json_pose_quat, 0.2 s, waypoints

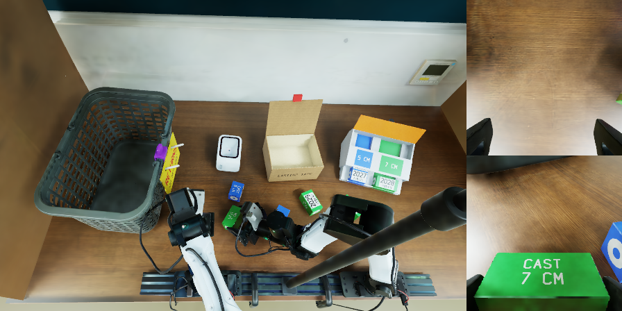R 200 162 42, 44 81 -40, 88 -48 -1, 85. L 166 295 104, 42 1 -91, 2 -100 0, 75. Camera -119 211 940, 54 -3 -84, 0 -100 4
{"right": {"position": [0.200, 0.162, 0.042], "rotation": [0.282, -0.721, -0.424, -0.471], "gripper": 0.085}, "left": {"position": [0.166, 0.295, 0.104], "rotation": [0.004, -0.977, -0.011, -0.215], "gripper": 0.075}}

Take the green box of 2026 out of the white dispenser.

{"right": {"position": [0.195, 0.159, 0.028], "rotation": [0.274, -0.726, -0.433, -0.459], "gripper": 0.096}, "left": {"position": [0.166, 0.294, 0.104], "rotation": [0.004, -0.976, -0.010, -0.216], "gripper": 0.076}}
